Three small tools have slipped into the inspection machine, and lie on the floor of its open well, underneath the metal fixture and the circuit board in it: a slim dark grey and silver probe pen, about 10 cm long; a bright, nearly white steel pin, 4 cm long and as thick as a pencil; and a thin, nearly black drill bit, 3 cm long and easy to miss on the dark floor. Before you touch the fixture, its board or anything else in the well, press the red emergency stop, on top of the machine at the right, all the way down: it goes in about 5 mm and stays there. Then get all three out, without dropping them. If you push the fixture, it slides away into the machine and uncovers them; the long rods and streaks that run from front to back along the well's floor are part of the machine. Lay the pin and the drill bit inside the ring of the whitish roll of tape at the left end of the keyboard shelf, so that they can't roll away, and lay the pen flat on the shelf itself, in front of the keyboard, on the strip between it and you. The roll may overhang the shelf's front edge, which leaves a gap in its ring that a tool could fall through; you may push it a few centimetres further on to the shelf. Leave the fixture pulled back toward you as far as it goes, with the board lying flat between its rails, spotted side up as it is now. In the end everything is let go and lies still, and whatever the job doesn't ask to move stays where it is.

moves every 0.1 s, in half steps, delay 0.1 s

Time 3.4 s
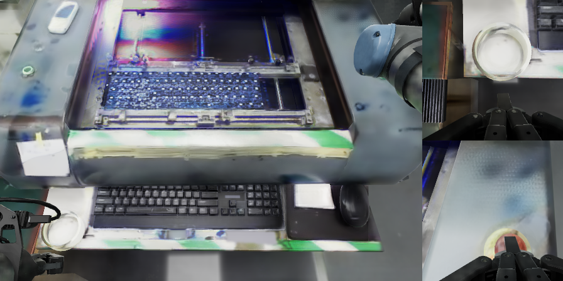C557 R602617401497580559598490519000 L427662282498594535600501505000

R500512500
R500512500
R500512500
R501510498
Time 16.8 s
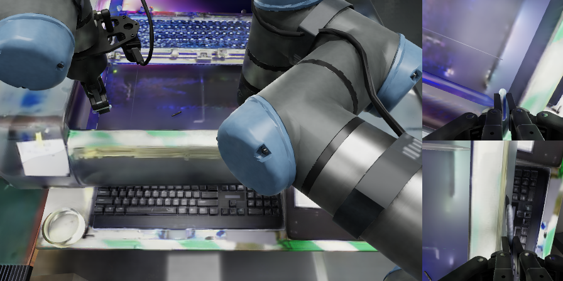C557 R524625323501600500512500401007 L447625340499600505538505407007

R519552370500524500493 L429500361503538503493
R514592400500514500493 L430508366505538504493
R511616422 L432518366506540502493
R509638450 L443552393504530501493
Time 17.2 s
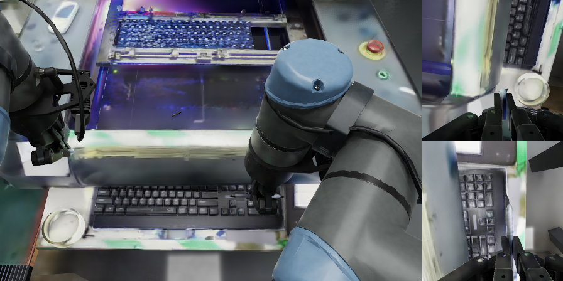C557 R527639303501600500502500400007 L435627315499600508513508401007

R505642462 L451580414504520501493
R503630476 L468620448502506501493
R501614482 L474638467
R503578490 L484636485
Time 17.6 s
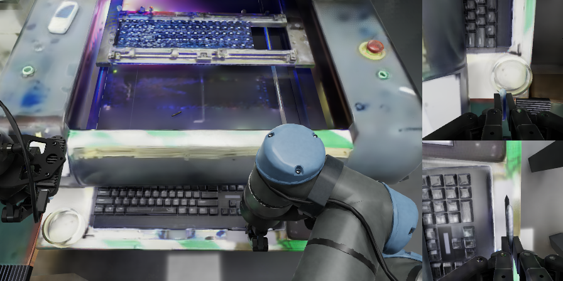C557 R528663297500600500502500400007 L428646303500600509505509401007

R501556496 L487620488
R500526500 L494582494
R500512500 L497558497
L498526499
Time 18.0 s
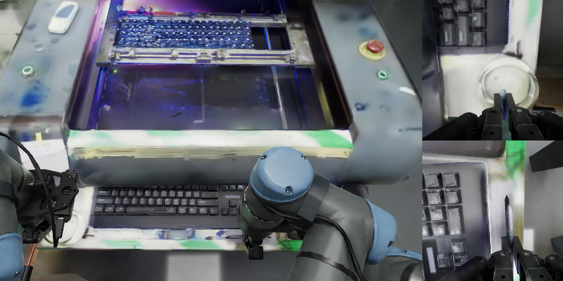C557 R528670297501600500502500400007 L426663302500600509505509401007

L498512499
hold
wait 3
R501508498 L501510502
R501518498 L503520505
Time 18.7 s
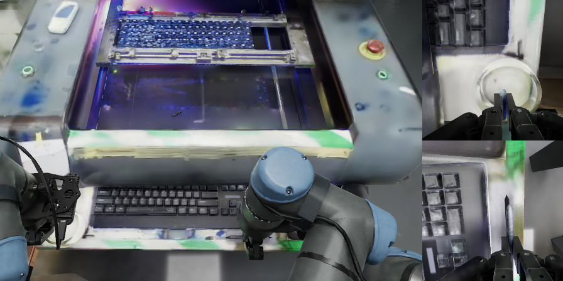C557 R528670297501600500502500400007 L426665302500600509505509401007

R501520498 L502536507
R500518500 L502542507
R500514500 L503538505
R500514500 L504528501
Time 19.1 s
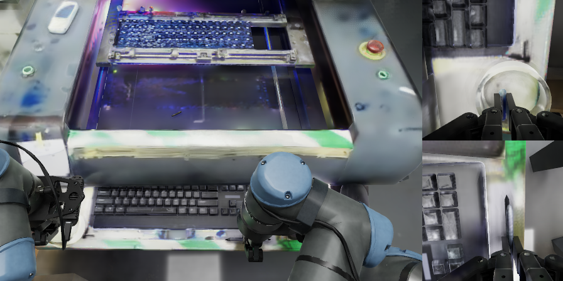C557 R528673296500600500502500400007 L426671303500600509505509401007

R500508500500500500514 L502518501
R500504500500500500510 L501514498
R500500500500500500510 L502508501500500500514
L502504499500500500507
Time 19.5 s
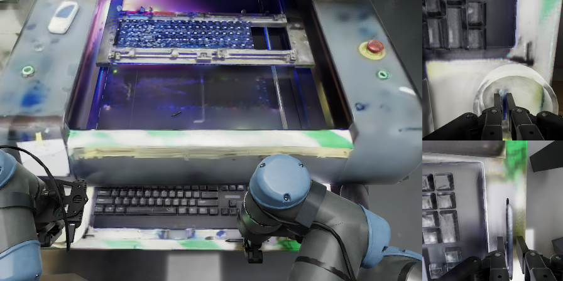C557 R528675296500600500502500400017 L426674303500600509505509401007

L502502501500500500506
hold
hold
hold
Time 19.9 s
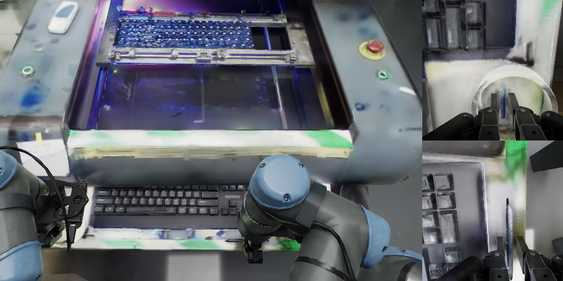C557 R528675296500600500502500400017 L426674303500600509505509401014

hold
R500484500 L501486498
R499468498 L501470498
R499428498 L501430498
R499402498 L502404499
R498366506 L513370506
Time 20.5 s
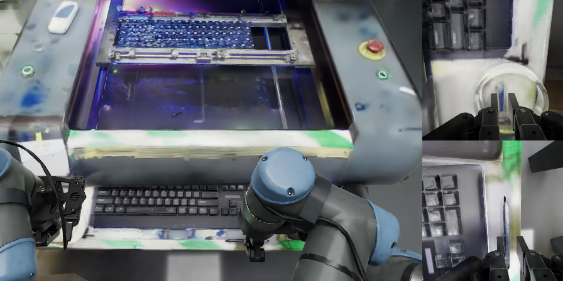C557 R528664296501600500502500400017 L427664303500600509505509401014

R499354510 L522358511
R501346523 L532350520
R503352532 L537354524
R509380566500500500483 L554376550500492500515
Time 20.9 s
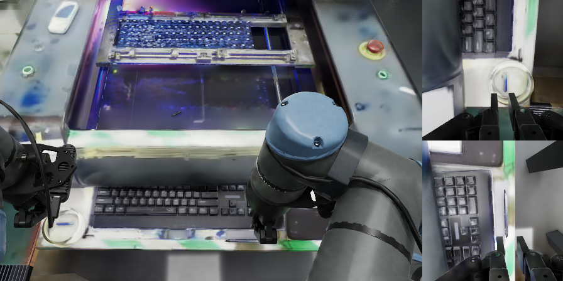C557 R528637299500600500502500400017 L432639306500600509505509401014

R513406594500500500483 L569396569498484499515
R522450628500500500484 L586438595496472499513
R525474644 L593464606494468498500
R528494657 L599488616494464498500
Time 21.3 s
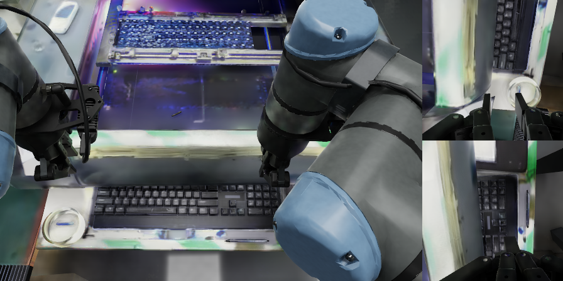C557 R531624320500600500502500400000 L447625321499600507520507402028

R526496656 L599494616494466498500
R526498656500498500500 L599498616494466498500
R526500656 L599498616494466498500
R526500656 L597498615496466499500
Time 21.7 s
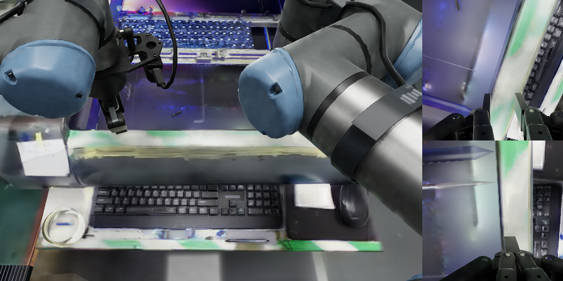C557 R536624349500600500503500400000 L465624342500600503541503409028

R526500656 L595502613496466499500
R526500656500498500500 L580528595496472499500
R526500656 L566554579496478499500
R526502654 L543590551498490499500
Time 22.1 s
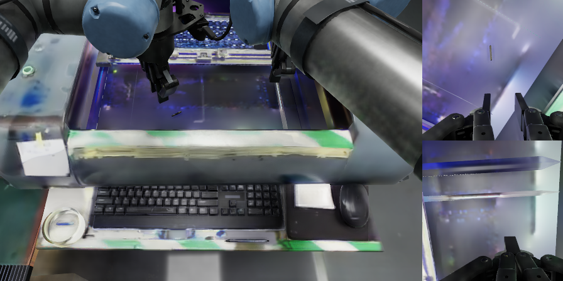C557 R540623378500600500504500400000 L480628360500600501557501418028

R526500654 L531606537
R527502652 L516600517
R527500652500498500500 L509580511
R523514630 L503552505
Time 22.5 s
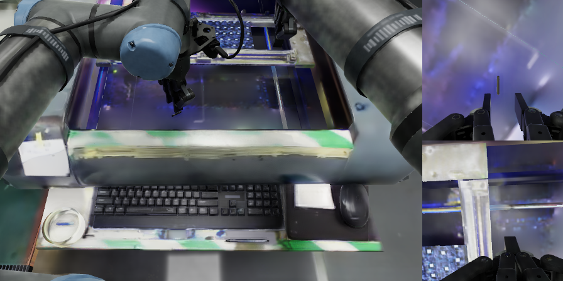C557 R545623406500600500504500400000 L484645365500600501558501419028

R519524610 L501540502
R510556572 L502520501
R506578550 L502510501
R501586523
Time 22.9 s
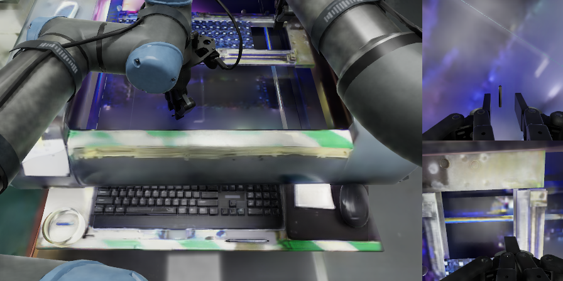C557 R547629421500600500504500400000 L484650366500600501558501419028

R500576513
R501560502
R502550501
R502528501
